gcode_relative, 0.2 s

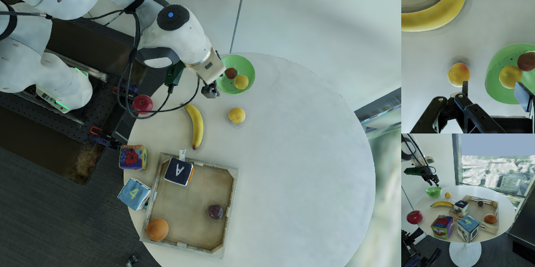R 528 183 151, 35 8 -93, -24 97 -1, 67. Camera 610 -154 977, -8 19 -98, 92 40 0

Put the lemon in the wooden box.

G91 G1 X1.9 Y26.3 Z-3.6 A0.3 B-0.9 C-2.1 S67.2
